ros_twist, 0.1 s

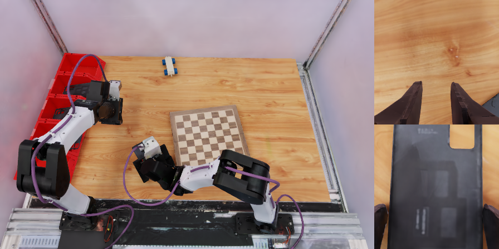R 214 106 19, 69 47 -55, 56 -83 0, 80. L 362 244 92, 52 -13 -84, -11 -99 9, 23. Camera -157 -26 992, 49 0 -87, 2 -100 1

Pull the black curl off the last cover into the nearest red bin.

right_twist: {linear: {x: -0.008, y: -0.002, z: -0.003}, angular: {x: -0.02, y: 0.05, z: 0.04}}
right_gripper: {position: 0.069}
left_twist: {linear: {x: -0.066, y: -0.057, z: -0.027}, angular: {x: 0.11, y: -0.07, z: -0.75}}
left_gripper: {position: 0.023}
